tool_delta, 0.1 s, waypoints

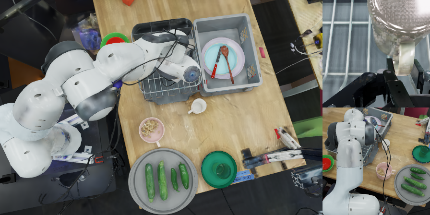R 84 1038 441, -10 82 57, 99 0 16, 27. Camera 1114, 0 99 16, 100 0 0

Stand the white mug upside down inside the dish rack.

R503499472500500501502
